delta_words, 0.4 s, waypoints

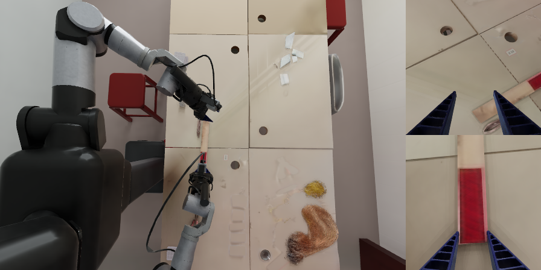R -5 901 -122, 3 88 47, 100 1 -8, 41. L 55 731 154, 62 68 -38, -52 0 -86, 55. Camera 914, 0 100 8, 100 0 0

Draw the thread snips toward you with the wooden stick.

R right 18 near 1 cw 1 tipright 1 open 16 L right 0 tipaway 0 open 1
